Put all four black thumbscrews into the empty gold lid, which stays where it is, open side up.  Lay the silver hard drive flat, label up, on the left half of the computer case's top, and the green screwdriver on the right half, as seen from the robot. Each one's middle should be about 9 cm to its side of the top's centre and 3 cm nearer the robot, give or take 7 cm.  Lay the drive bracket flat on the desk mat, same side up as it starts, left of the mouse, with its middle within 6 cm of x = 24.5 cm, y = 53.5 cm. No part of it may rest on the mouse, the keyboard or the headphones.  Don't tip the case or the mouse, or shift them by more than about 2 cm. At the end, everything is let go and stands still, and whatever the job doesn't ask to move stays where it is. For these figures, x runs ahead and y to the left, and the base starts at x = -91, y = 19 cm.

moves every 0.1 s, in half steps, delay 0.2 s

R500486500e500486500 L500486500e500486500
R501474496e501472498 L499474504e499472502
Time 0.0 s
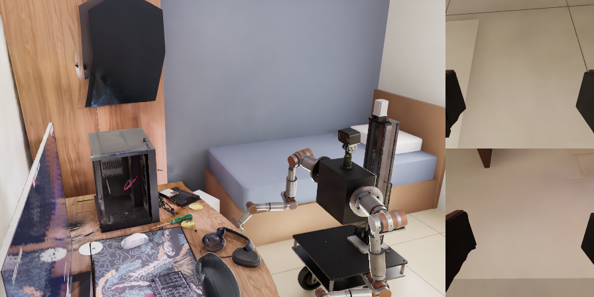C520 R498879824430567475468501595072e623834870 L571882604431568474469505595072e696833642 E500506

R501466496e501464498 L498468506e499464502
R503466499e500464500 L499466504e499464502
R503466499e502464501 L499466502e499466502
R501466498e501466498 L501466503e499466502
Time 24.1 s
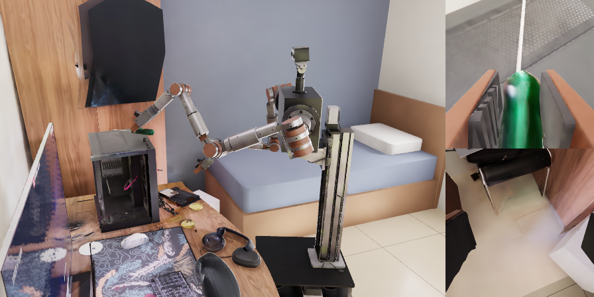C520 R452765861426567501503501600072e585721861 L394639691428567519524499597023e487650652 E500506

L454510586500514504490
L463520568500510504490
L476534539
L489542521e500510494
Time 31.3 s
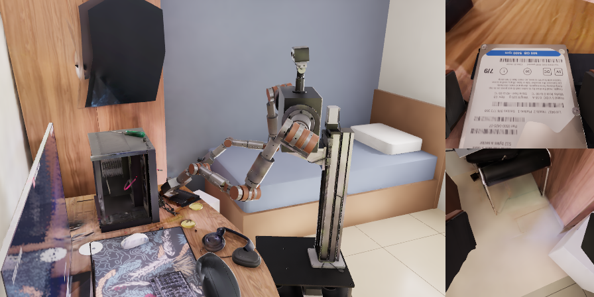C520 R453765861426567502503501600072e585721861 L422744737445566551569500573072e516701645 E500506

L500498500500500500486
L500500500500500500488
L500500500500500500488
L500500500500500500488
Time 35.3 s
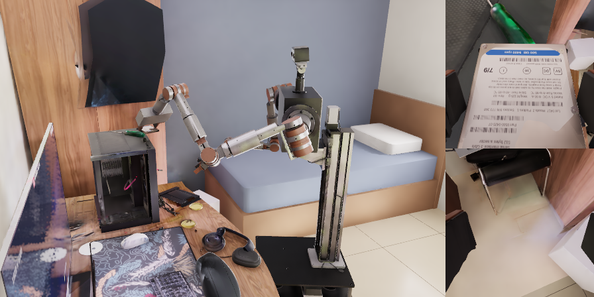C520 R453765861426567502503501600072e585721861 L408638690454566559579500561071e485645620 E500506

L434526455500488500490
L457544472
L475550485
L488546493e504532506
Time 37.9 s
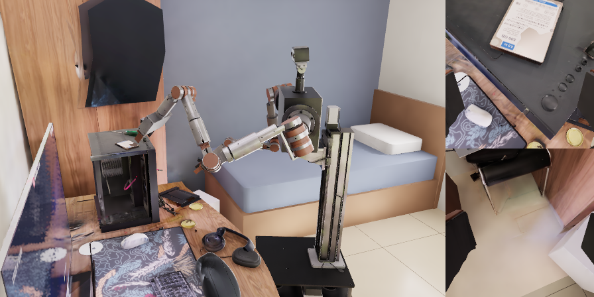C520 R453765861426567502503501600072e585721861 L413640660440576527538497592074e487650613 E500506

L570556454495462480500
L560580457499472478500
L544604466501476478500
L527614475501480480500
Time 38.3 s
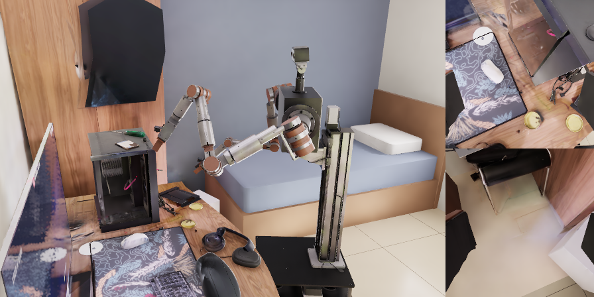C520 R452765861426567502503501600072e585721861 L430649648446584504506499600074e489655614 E500506

L519620479501480480500e533560470
L517622481501480480500e534554466
L511624477501480478500
L505624482501480478500
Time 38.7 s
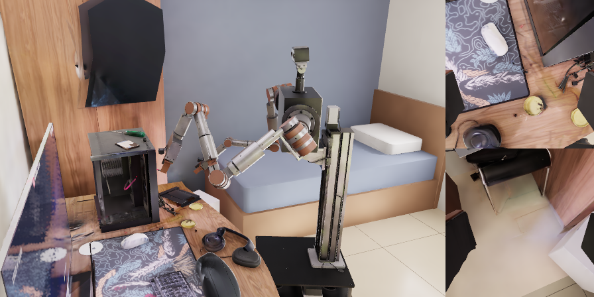C520 R452765861426567502503501600072e585721861 L435672643459591498489498599074e494668611 E500506

L497622486501484482492
L489622489501488484492
L477620489501494488482
L470618491502498492484
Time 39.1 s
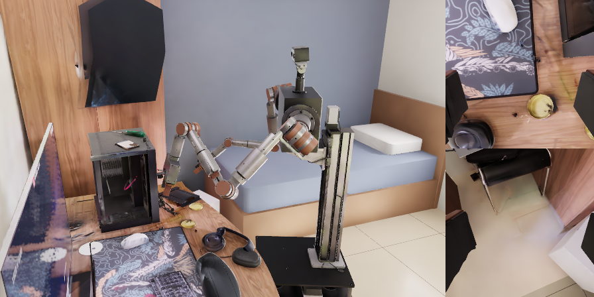C520 R452765861426567502503501600072e585721861 L435698640472596494476500597068e501678608 E500506

L464612494502498492481
L458606496502498492484
L464586498500498494486
L472568499500498494490
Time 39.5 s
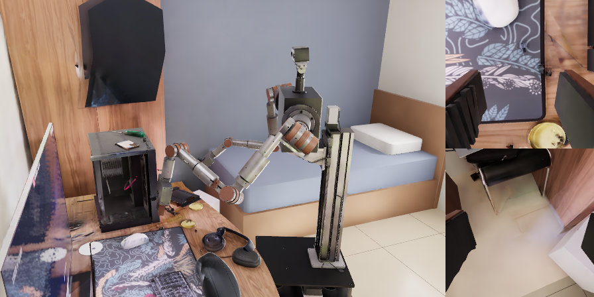C520 R452765861426567502503501600072e585721861 L427723638479598495474499596042e504684609 E500506

L480544501500500496493
L488526501500500498495
L494512500
hold
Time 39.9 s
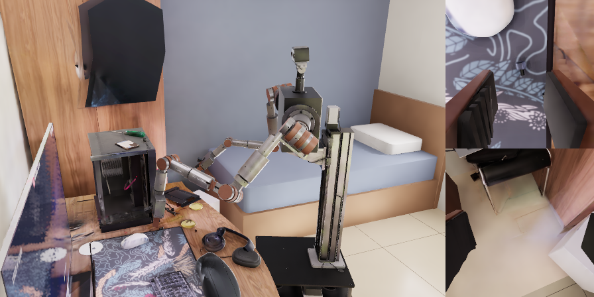C520 R452765861426567502503501600072e585721861 L421736638482598495473500596029e503683612 E500506

hold
hold
L500518500
L498536500
L500542498
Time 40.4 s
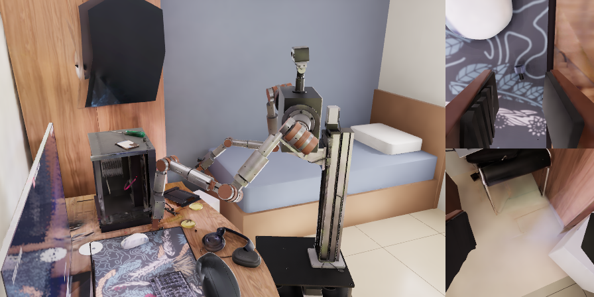C520 R452765861426567502503501600072e585721861 L421737638482598495473500596028e503684613 E500506

L500540498
L502530500
L502522500
L500512500500500500479
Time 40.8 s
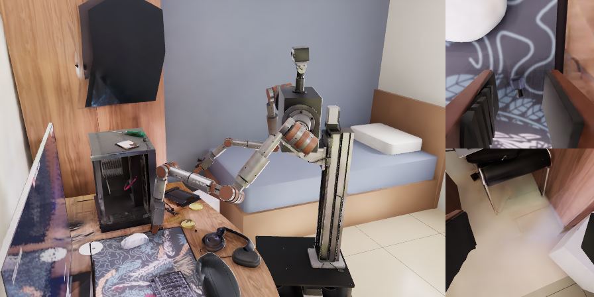C520 R452765861426567502503501600072e585721861 L420745638482598495473500596028e504685613 E500506

L500504500500500500479
L500500500500500500495
hold
hold
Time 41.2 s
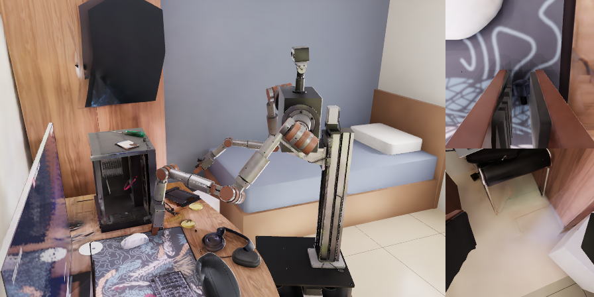C520 R452765861426567502503501600072e585721861 L420747638482598495473500596010e505686614 E500506

hold
L500478500
L500456500
L498454502
L498462500
L500480500
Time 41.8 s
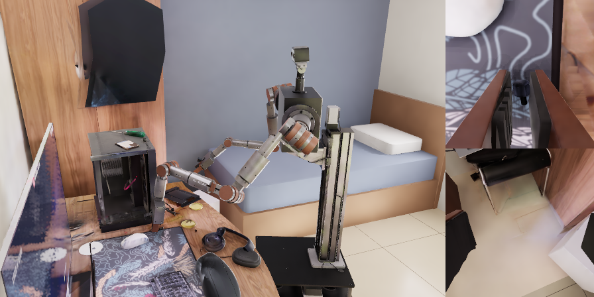C520 R452765861426567502503501600072e585721861 L421743638482598495474500596010e504685614 E500506

L500494500
hold
hold
L518498505
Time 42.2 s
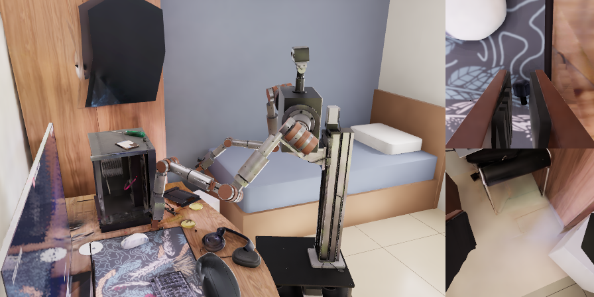C520 R452765861426567502503501600072e585721861 L421739639482598495474500596010e504684613 E500506

L536496508
L563496515
L581494520
L594496539
L599498555
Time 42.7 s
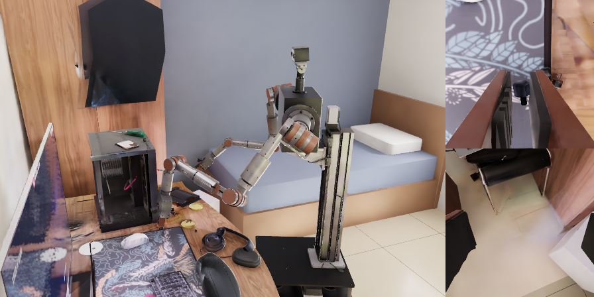C520 R452765861426567502503501600072e585721861 L430737642482598495473500596010e509689612 E500506

L584502580
L567504599
L549504610
L539504614e506520590
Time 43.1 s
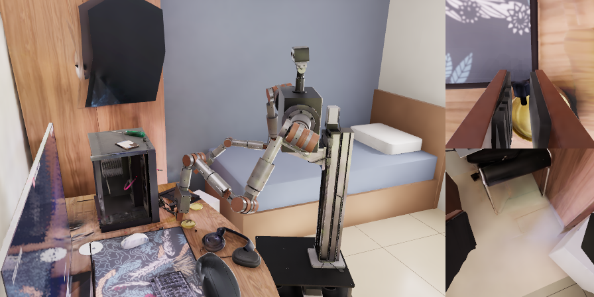C520 R452765861426567501503501600072e585721861 L449737654482598494472501596010e517698615 E500506

L536504618e505514596
L532504621
L529504613
L527504605
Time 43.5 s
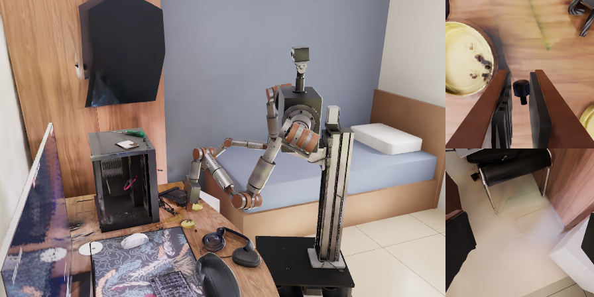C520 R452765861426567501503501600072e585721861 L457738678482598494472500596010e518703632 E500506

L520514579
L515522557
L509528528
L502530508
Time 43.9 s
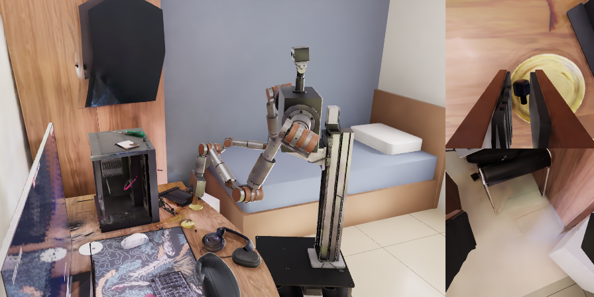C520 R452765861426567502503501600072e585721861 L462741697482598495473500596010e519703646 E500506

L502520500500500498516
L502506500500500498516
L500500500500500500506
hold
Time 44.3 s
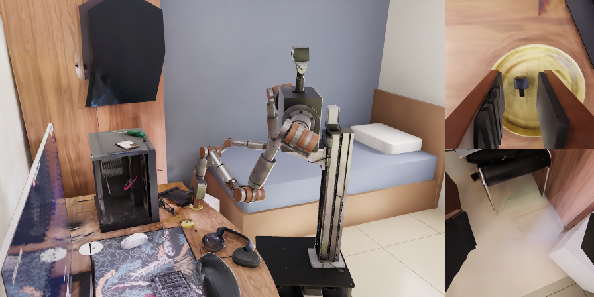C520 R452765861426567502503501600072e585721861 L463745700482598495473500596023e520704647 E500506

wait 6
L500478498
L498458496
L487462483500514500500
L480474467500530500500
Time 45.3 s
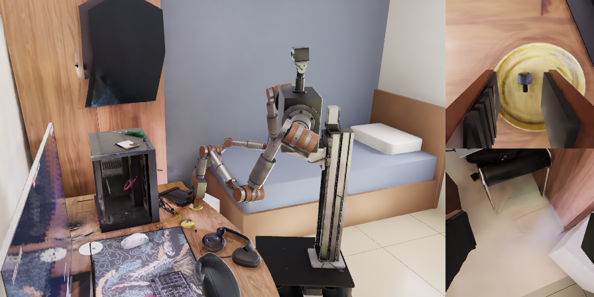C520 R452765861426567502503501600072e585721861 L463743699483598494473501596026e519703646 E500506

L473486449500542500500
L469494439500550500500
L465498432500550502500
L464498430500550502500
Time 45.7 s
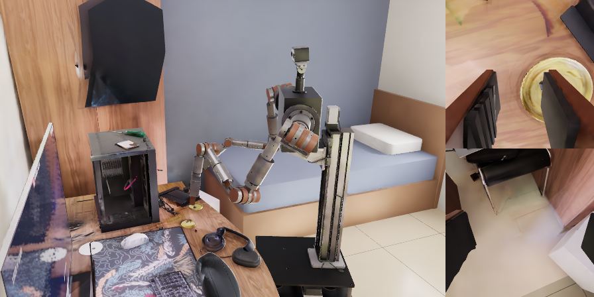C520 R453765861426567502503501600072e585721861 L459738692483598500500500600026e515700637 E500506

L466498430498552500500
L467498432498552500500
L467496436500552500500
L467496438500552500500
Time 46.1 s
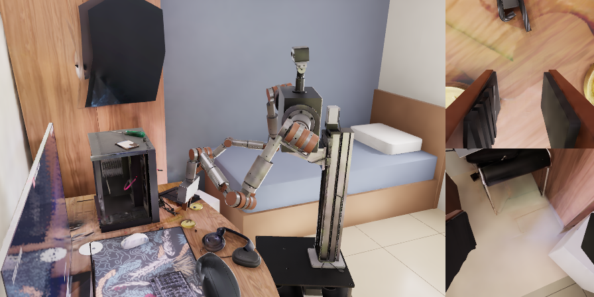C520 R453765861426567502503501600072e585721861 L453738678484598507540500592026e511695620 E500506

L467498442500550500500
L469498443500550500500
L463496440498550502500
L457496434498550502500
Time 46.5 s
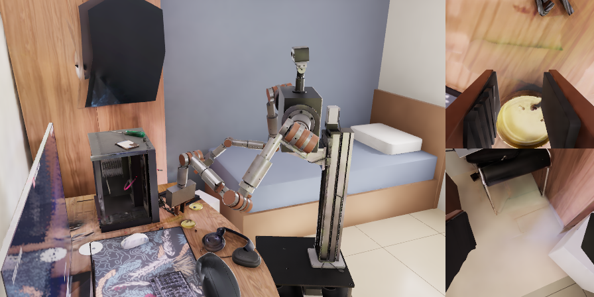C520 R453765861426567502503501600072e585721861 L446738666488598514573499568026e508687606 E500506

L445496433500548500500
L435496433500546500500
L443494449500538500500
L456496464500532500500
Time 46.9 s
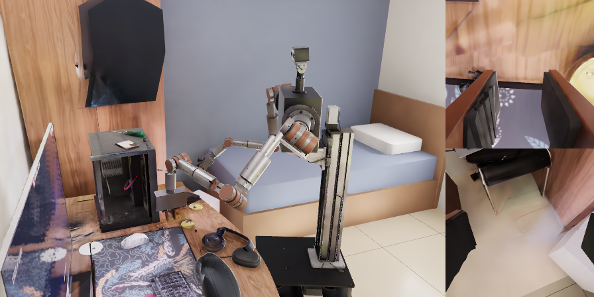C520 R452765861426567502503501600072e585721861 L437738652494598517594500534026e504678599 E500506

L469496480500522500500
L479496487500512500500
L492498494500506500500
hold
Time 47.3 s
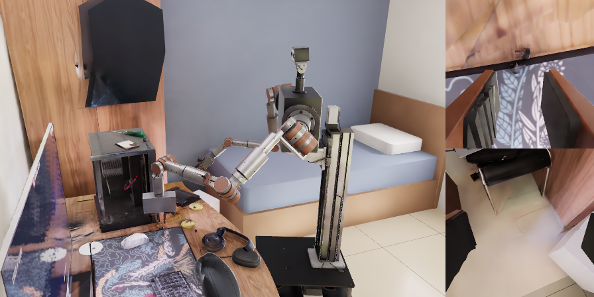C520 R452765861426567502503501600072e585721861 L428737644497598518599500514026e499671600 E500506

hold
hold
L502518502
L504536504
L506542502
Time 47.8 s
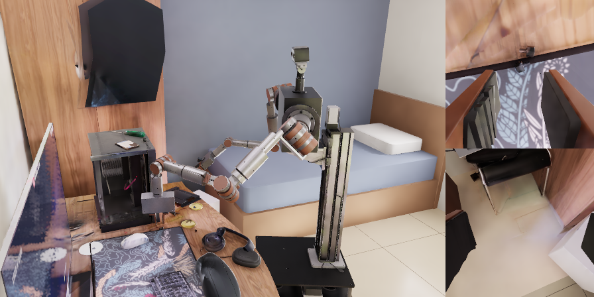C520 R452765861426567502503501600072e585721861 L427737644497598518599500513026e499670601 E500506

L504540502
L502530500
L502522500
L500510500500502500480
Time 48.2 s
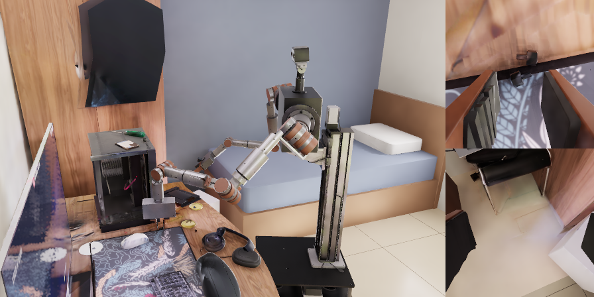C520 R452765861426567502503501600072e585721861 L428745644497598518599500513026e500673602 E500506

L500504500500502500480
L500500500500500500492
L500500500500500500492
L500500500500500500492
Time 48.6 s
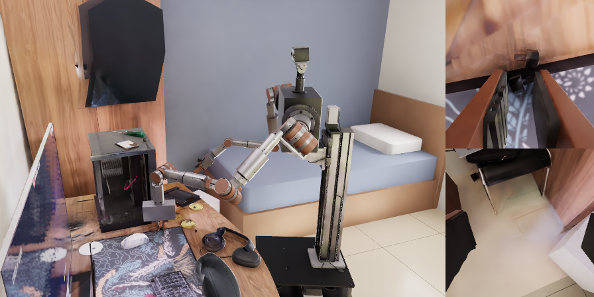C520 R452765861426567502503501600072e585721861 L428747644498598518599500512015e500674603 E500506

L500478500
L500458500
L498456502
L498460500
L500478500
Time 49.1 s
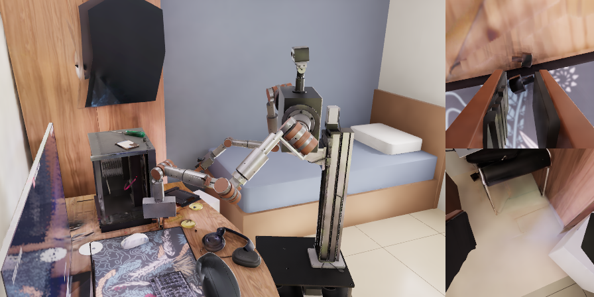C520 R452765861426567502503501600072e585721861 L428743645498598518599500511015e499673602 E500506

L498494500
hold
hold
L515498513500496500490
